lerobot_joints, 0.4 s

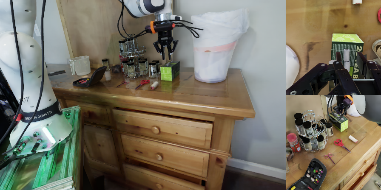R joints 27 19 -10 -107 0 128 -25, 607 180 131, 4 -3 -100, -68 73 -5, 31. Camera 219 -593 335, 25 86 -44, 94 -33 -10
{"j1.pos": 26.9, "j2.pos": 19.3, "j3.pos": -10.3, "j4.pos": -107.3, "j5.pos": 0.0, "j6.pos": 128.0, "j7.pos": -25.0, "grip.pos": 36}

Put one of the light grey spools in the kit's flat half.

{"j1.pos": 25.7, "j2.pos": 21.1, "j3.pos": -9.4, "j4.pos": -104.0, "j5.pos": 2.6, "j6.pos": 125.3, "j7.pos": -27.9, "grip.pos": 35}
